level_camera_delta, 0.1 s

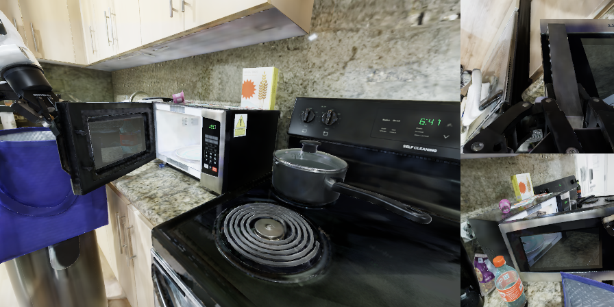R -462 103 513, 52 85 -9, 18 0 98, 25. Camera 313, 1 27 96, 100 -6 0

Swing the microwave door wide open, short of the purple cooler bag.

R464500514501513504475
